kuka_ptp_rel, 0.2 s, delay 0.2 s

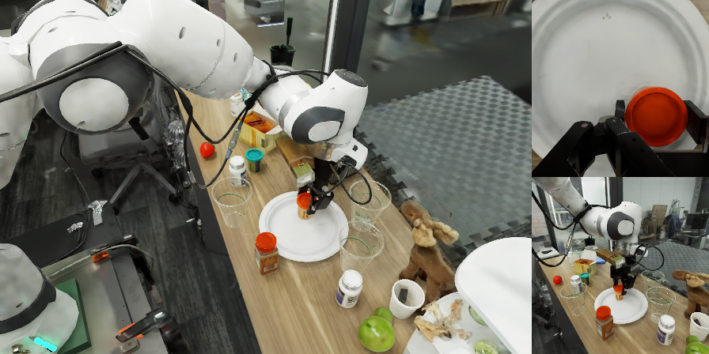R joints -6 37 5 -96 -3 121 8, 630 -19 47, -19 3 -98, 15 99 0, 51. Camera 251 -506 742, 34 62 -70, 88 -48 0

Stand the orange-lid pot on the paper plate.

PTP_REL {A1 -0.11, A2 -1.09, A3 0.06, A4 -0.11, A5 0.05, A6 -0.98, A7 -0.20}
GRIP(66.2)
